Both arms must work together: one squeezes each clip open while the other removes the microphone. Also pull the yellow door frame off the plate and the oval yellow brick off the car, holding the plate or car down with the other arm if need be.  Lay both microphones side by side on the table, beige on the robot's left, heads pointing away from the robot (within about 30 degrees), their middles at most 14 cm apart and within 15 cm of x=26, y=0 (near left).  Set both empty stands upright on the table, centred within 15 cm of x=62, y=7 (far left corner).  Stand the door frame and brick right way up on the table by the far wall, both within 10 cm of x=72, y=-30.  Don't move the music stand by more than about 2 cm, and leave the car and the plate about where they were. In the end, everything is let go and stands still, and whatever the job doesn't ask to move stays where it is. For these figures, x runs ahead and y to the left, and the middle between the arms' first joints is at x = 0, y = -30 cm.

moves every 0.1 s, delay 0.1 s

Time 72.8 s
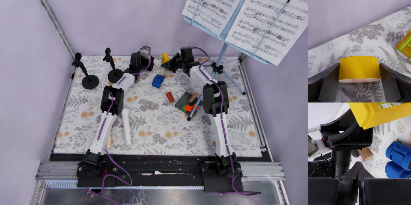C560 R511721446439551561541586469000 L491741472547530583587499451062

R502511499
R502511499
R502511499
R502510499
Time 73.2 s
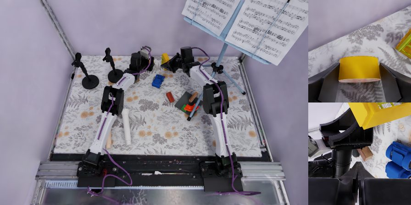C560 R511721446439551561541586469000 L491741472547529583587500450062

R502510499
R502510499
R501509499
R501507499
R501504499
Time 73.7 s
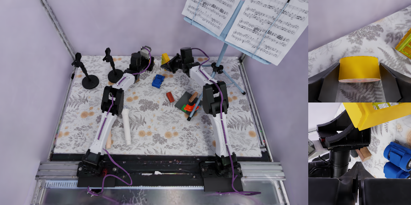C560 R511722446439552560541585468000 L491741472548529583587500450062

R501502499
R501502499
R501502499
hold
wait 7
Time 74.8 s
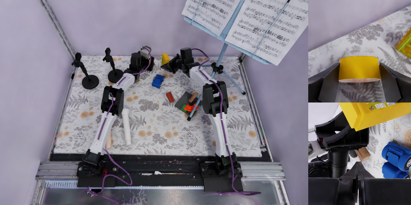C560 R511723446439552560541585468000 L491741472548529583587500450062

hold
hold
hold
R500498500501500500540 L500499500499500500527
R500498500501500500540 L500499500500500500527
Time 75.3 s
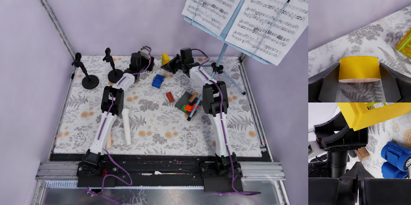C560 R511724446439553560542585467003 L491741472547530583587500450062

R500498501501500500540 L500499500500500500526
R500495502501500500540
R499494502502500500540
R499494502502500500533
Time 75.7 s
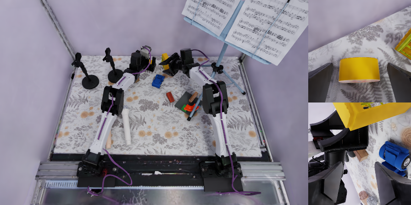C560 R512725445440553559542585467065 L492740472547530583587500450088

R499494502502500501511
R499495502501500501505
R499494502
R499495502
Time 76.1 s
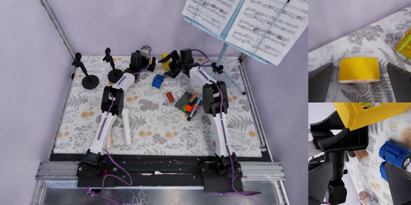C560 R512725445440553559542585467087 L492740472547529583587500450088

R500495502
R500495502
R500495502
R500495502 L500481502504500498500
R500495502 L500461504509500497500
R500495502 L499442502512500496500
R500496502 L498420501516500495500
R500497501 L496417497514500496500
L493423494512500496500
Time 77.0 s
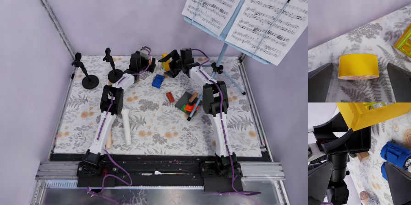C560 R512724446439553560541585467087 L491738471548528583587501450088

L494442495509500497500
L495464497506500498500
L496479500504500499500
L496487500
